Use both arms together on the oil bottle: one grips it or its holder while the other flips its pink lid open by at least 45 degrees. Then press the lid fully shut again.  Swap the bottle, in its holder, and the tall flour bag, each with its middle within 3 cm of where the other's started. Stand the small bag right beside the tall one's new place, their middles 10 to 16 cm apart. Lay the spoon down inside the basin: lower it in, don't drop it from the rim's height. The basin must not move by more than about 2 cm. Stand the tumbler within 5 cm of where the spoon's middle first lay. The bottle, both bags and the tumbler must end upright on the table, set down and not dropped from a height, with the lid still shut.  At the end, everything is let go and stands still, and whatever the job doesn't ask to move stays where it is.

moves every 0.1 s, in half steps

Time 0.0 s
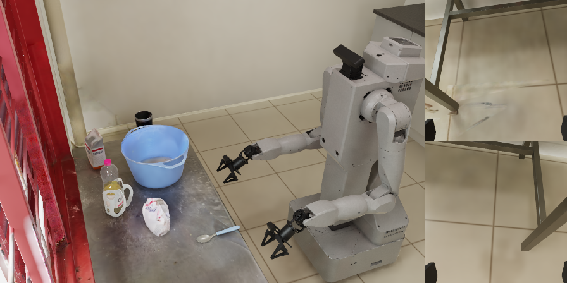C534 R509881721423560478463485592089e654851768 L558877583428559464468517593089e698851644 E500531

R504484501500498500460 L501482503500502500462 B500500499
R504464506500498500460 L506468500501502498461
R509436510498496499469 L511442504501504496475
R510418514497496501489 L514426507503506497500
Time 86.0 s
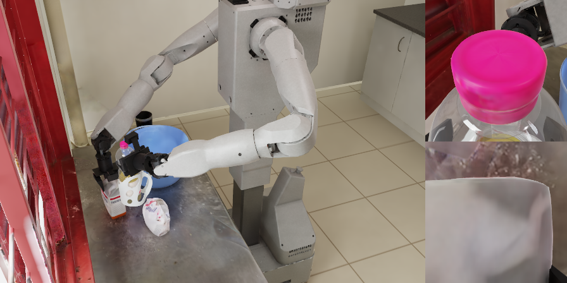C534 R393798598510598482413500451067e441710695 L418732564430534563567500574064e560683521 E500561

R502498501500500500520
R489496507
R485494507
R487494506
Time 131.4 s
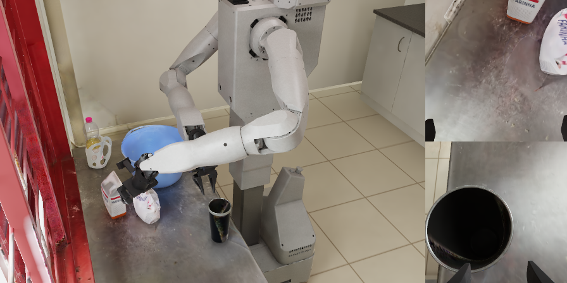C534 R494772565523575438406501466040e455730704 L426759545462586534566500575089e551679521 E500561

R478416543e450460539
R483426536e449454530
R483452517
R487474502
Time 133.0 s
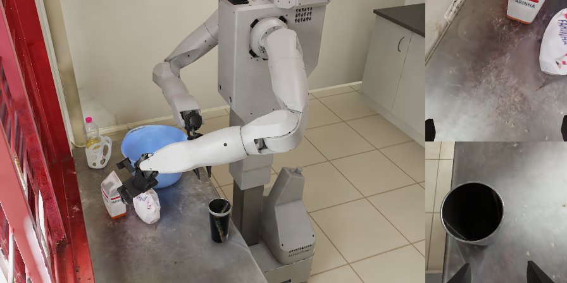C534 R490761571522575437406500467040e448724710 L426759545462586534566500575089e551679521 E500561

R500496500
hold
hold
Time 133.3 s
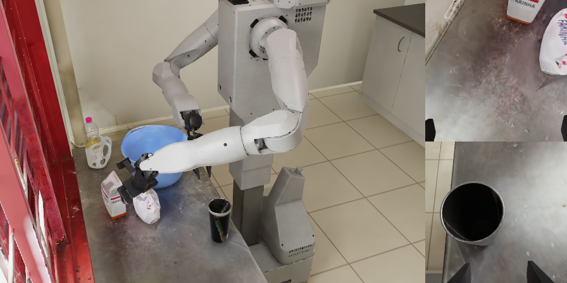C534 R490761571522575437406500467040e448724710 L426759545462586534566500575089e551679521 E500561

R500496500
hold
hold
hold
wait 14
done
